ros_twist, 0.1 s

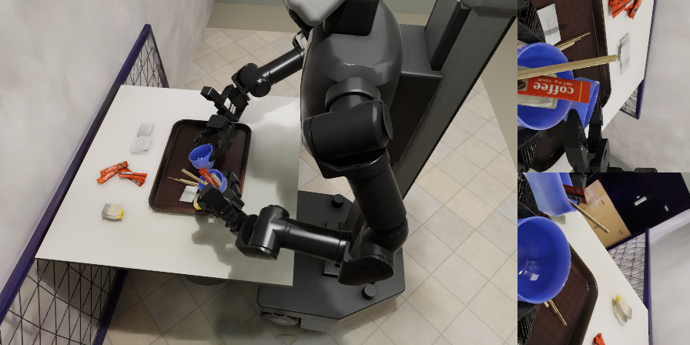R 411 -13 88, 33 88 -34, 80 -45 -40, 84. L 349 80 104, 56 -75 -34, -63 -66 41, 84. Camera 93 697 1053, 10 -58 -81, -99 -16 0

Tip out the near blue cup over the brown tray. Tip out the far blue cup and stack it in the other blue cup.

right_twist: {linear: {x: 0.017, y: -0.148, z: -0.018}, angular: {x: -0.19, y: -0.50, z: 0.20}}
right_gripper: {position: 0.070}
left_twist: {linear: {x: 0.052, y: -0.092, z: -0.017}, angular: {x: -0.24, y: 0.40, z: 0.12}}
left_gripper: {position: 0.069}
